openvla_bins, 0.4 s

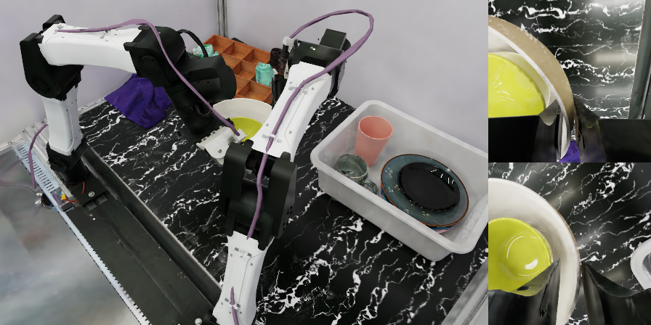R 78 -86 839, -33 9 94, 94 -1 33, 23. L -66 -20 800, 36 71 60, -77 59 -24, 9. Camera 823, 0 -65 -76

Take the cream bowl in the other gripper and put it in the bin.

129 128 128 127 130 128 0 128 129 128 128 127 128 0
